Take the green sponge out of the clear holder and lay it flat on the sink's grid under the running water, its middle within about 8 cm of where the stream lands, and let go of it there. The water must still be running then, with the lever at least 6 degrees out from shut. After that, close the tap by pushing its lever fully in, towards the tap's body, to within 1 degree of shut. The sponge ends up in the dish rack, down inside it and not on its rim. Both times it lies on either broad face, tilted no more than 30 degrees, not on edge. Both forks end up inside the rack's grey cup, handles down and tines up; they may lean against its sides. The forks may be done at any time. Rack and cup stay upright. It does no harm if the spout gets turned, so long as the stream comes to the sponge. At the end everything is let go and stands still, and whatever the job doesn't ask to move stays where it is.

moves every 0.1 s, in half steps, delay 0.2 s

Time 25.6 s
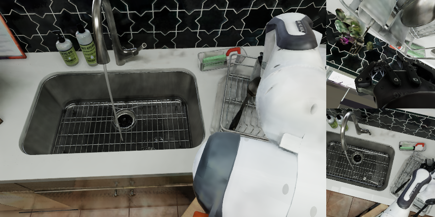C557 R598639405498560580415541467043e536569262

R434506527473456484500
R437510530472456481500
R441512531472456481500
R439516532472458481500
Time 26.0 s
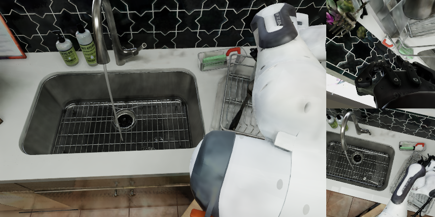C557 R588637409490570571430545445043e536571265

R437518532472458481500
R435522529473456480500
R433526528473456480500
R436530527471456479500
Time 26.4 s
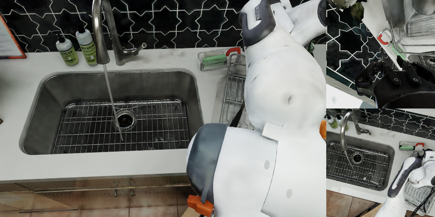C557 R579637414485579559449545427043e535574270

R438532526471456477500
R443536523471454477500
R444538521471452477500
R447544518473452478500
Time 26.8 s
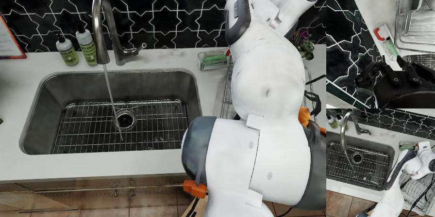C557 R570641419486588546470540414043e534580278

R449548516474452476500
R453552511473452478500
R458552509475456480500
R465544504480462484500
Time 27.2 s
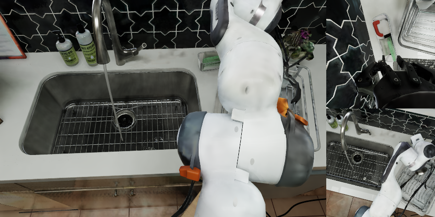C557 R562647422489594533493532406043e533588285

R475538501483468487500
R479532494484472489500
R480526490485476494500
R481522488485478494500
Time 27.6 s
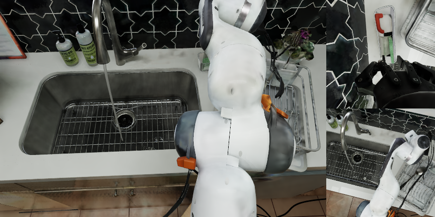C557 R559653425494597525509526404043e533595291

R481520488487480496500
R481520486487480496500
R479520486487480496500
R482516484488484497500
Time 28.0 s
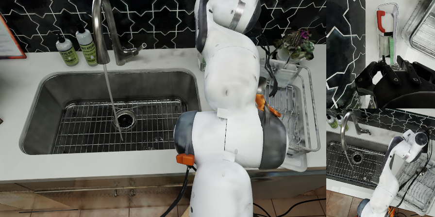C557 R558656425496597522516522404043e532598294

R484510485490486499500
R484506483491490502500
R487504482491490502500
R487502480491492504500
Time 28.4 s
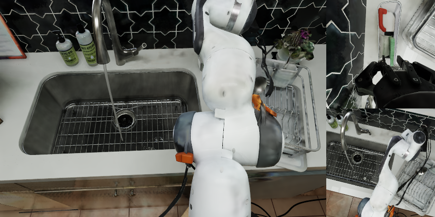C557 R557658426498598521520521404043e532600295

R487502480491492504500
R490502485493494502500
R494502492495496503500
R497504495
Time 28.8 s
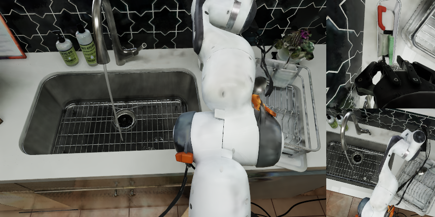C557 R556658424497598518522518404043e532601295

hold
hold
hold
hold
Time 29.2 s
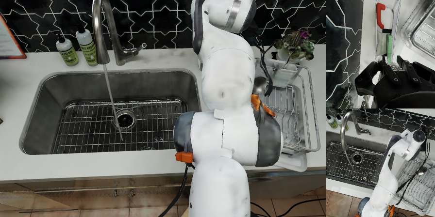C557 R556658423496599516523516404043e532601295

hold
hold
hold
hold
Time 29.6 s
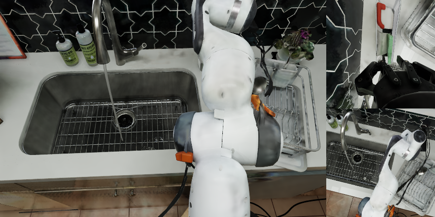C557 R556658423496599516523517404043e533602295

R497516497496498499500
R495532494494496498500
R493540496492494498500
R493542496493494496500
R492532498495496496500
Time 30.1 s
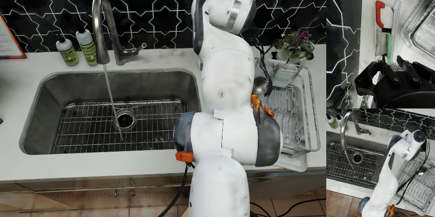C557 R555661422495599514524515404043e533602296

R494524500
R495518503
R497516503
R496518505
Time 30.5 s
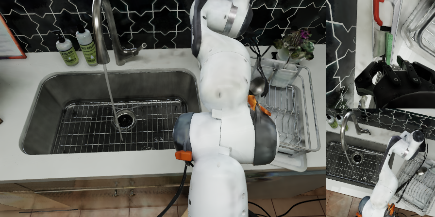C557 R555666422495599511526512404043e532604297

R498520506
R498518506
R498512508
R498508508
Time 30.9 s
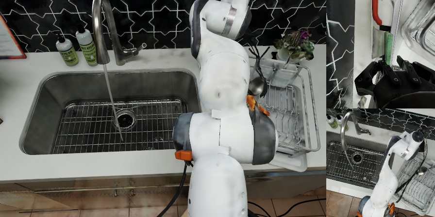C557 R555668422495599510526511404043e532605297

R498504508
R498502508
R498502508
R498502506
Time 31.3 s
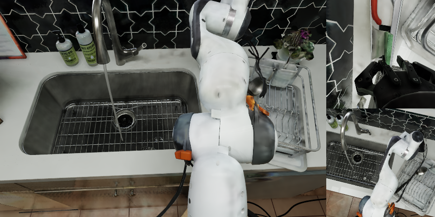C557 R555669422495599510526511404043e532606297

R499504502
R502504499
R501502496
R501498496
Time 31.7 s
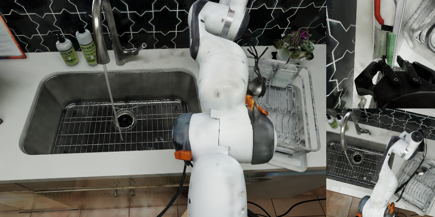C557 R554669423496599512527513404043e532606297

R499496496
R499494496
R499494496
R499496496
R499496498
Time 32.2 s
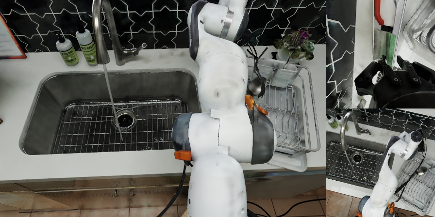C557 R555670423497599512527512404043e532605297

hold
hold
hold
hold
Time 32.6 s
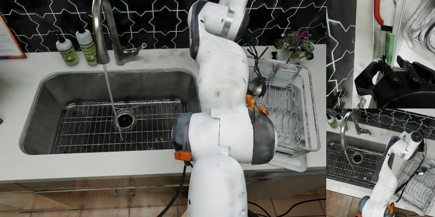C557 R554669423497599512527512404043e532605297

R501502498500500500460
R500500500500500500460
R500500500500500500460
R500500500500500500471
R500500500500500500481
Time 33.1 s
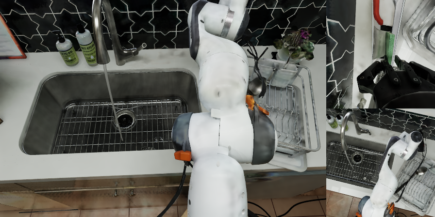C557 R555669422497599512527512404019e532605297

R500500500500500500492
hold
hold
hold
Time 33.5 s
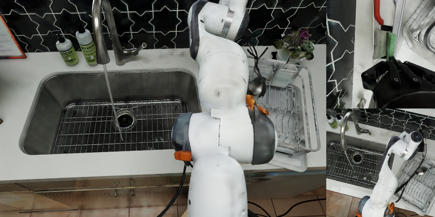C557 R554669423496599512527512404003e532604297

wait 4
R502462492504500501497
R504424487508500502497
R505390474510500503497
R506370466512500503497
R478390460507502506497
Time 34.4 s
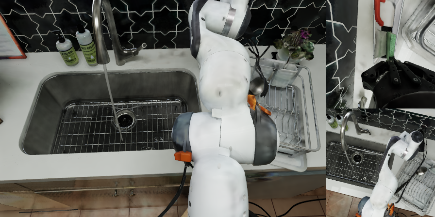C557 R555662422496599515526515405003e532600295

R450420458500506506497
R428448460495508509497
R411474470491512510497
R406488479488516513497
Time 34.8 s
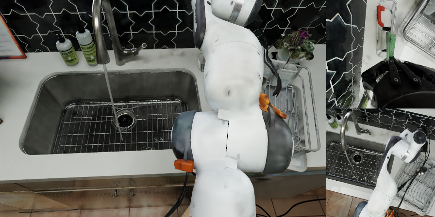C557 R551645418494598519523520405003e530591289

R406494485486520513497
R436496490489516509497
R435496494488518511497
R430494498488520513497
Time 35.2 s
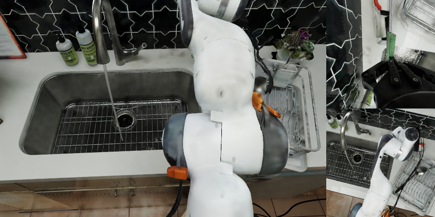C557 R536644416490598515514517402003e526589287

R415494500487522515497
R432496505492516512497
R427504506490518514497
R422512502487522515497
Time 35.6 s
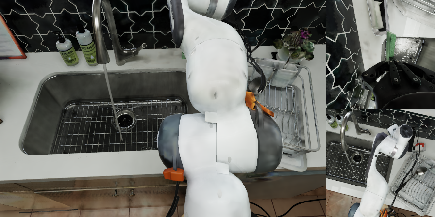C557 R526643414487598512503512401003e524589287

R415514500486524519497
R410524493484528518497
R410530486482530518497
R422530481482526518497
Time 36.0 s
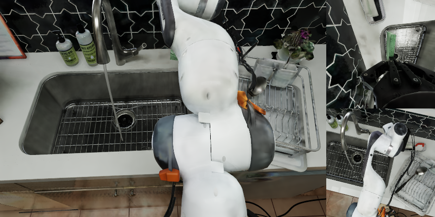C557 R512646413481598508488505401003e521590288

R430540469480526517497
R437546459478528519497
R446544457480526517497
R448546449480528517497
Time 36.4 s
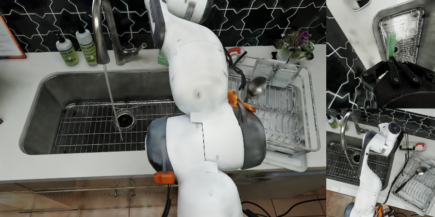C557 R503651409476597502476496403003e518590288

R449546446482530518497
R453542447483528516497
R455544441483530516497
R453546438482530518497
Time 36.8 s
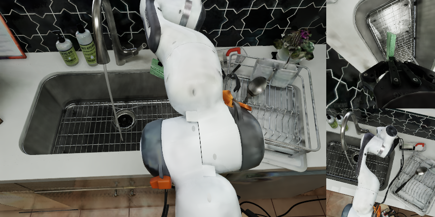C557 R495660402471596495463484408003e516588285

R456544443483530516497
R454544443482530518497
R450542444482532518497
R452536451485530516497
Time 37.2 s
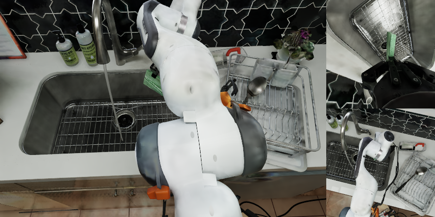C557 R489668393465593490452473416003e515584282

R448536451485532516497
R443534452485534516497
R447528460485532516498
R445530461485532516497
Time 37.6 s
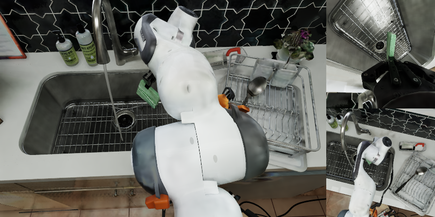C557 R481676385457589487443462427003e514582279

R442534462485534516497
R448530470487532515497
R446536470485534514497
R446538470485536516497
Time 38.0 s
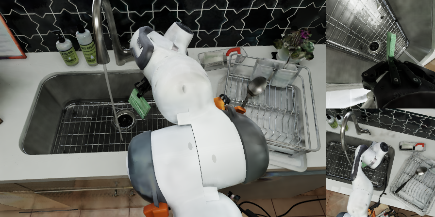C557 R472683378450585485436452440003e513580277

R453534476485532514497
R455542476485534514497
R457548477485534514497
R460548480487534515497
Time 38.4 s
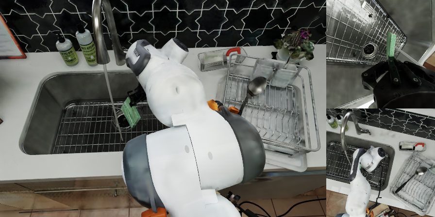C557 R464690372443581486431444454003e511580276

R461558482485534514497
R463564485485534514497
R464568487486532513497
R467578492486532513498
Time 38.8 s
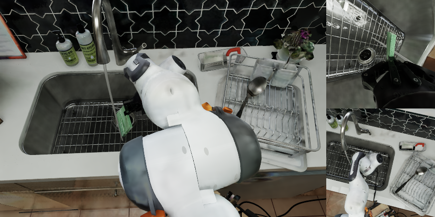C557 R457699366436576488429436470003e510580276

R468582495486532513497
R471582498486530511497
R481564507491524510497
R489556516496518507497
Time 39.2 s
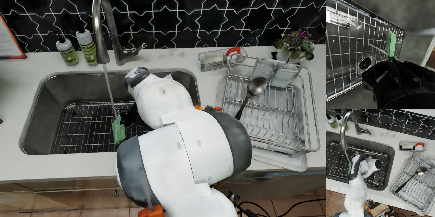C557 R452711360431572491430430486003e508583279

R493548523500514506497
R497544526502510507497
R497542526502508507497
R498536529505508506497
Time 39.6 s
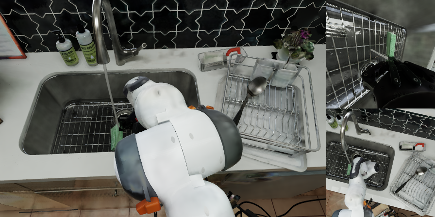C557 R450718358429570492430429494003e506586282

R499532533505508506498
R498526535505506506497
R498524535505506506497
R498524537507506506497
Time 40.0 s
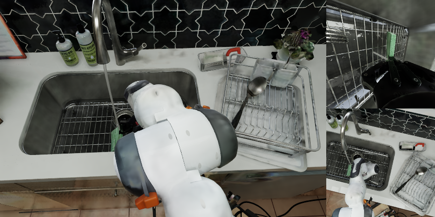C557 R450723356429570492430429496003e506588283

R497524539507506506497
R499520539507506506497
R498514541507504506497
R498510541507504506497
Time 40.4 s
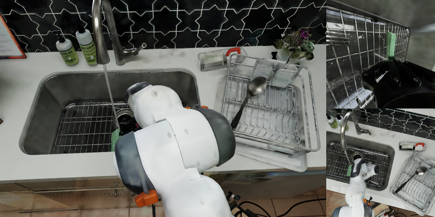C557 R449726356429570493430429497003e505590284

R498506541507504506497
R498506541507504506497
R499506539507504506497
R501508534505504504497
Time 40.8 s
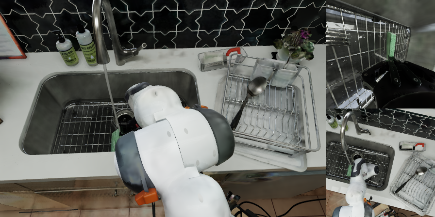C557 R449726357429570493430428497003e506591285

R500508523
R499504512
R497500503
hold
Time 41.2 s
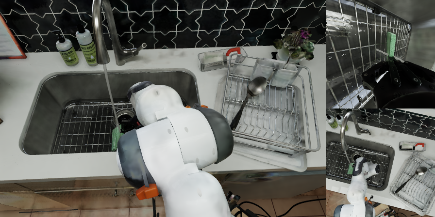C557 R449727361427568496432427497003e506592287

R501498498
R501498496
R501498496
R501498496
R501498496
R501498496
R501498496
R501498496
R501498496
R501498496
R501498496
R501498496
R501498496
R501498496
R501498496500500500540
R501496498500500500540
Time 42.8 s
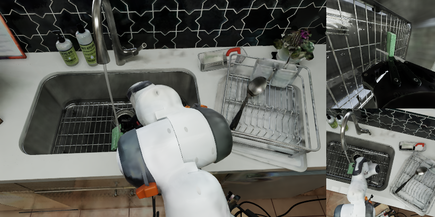C557 R449727361427568496432427496003e506593287

R501496498500500500540
R502496501500500500540
R502498501500500500540
R502500501500500500531
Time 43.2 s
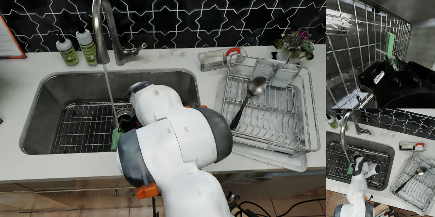C557 R449727361427568496432427496035e506593287

R500502500500500500521
R500502500500500500512
hold
hold
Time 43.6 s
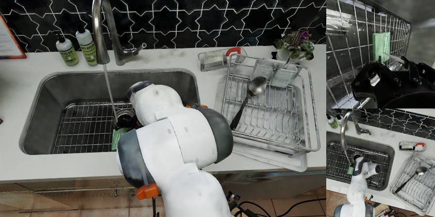C557 R449727361427568496432427496066e506592287

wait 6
R523492500
R545482503
R571472498501490496500
R588464490500480494500
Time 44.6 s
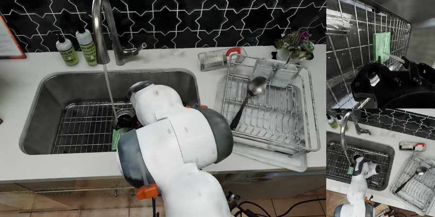C557 R451727361428569497431428497066e506592286

R577464485499478496500
R573466478498470491500
R572474469498460487500
R567480463499452483500
